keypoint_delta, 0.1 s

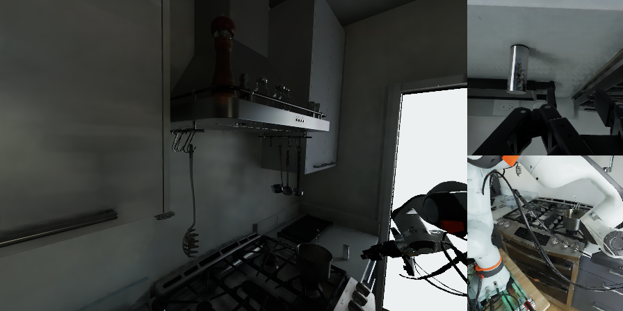R 702 597 939, -58 59 57, -69 2 -73, 46. Camera 703, 0 9 100, 100 -2 0

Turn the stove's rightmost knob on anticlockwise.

R452468444539552468531548464
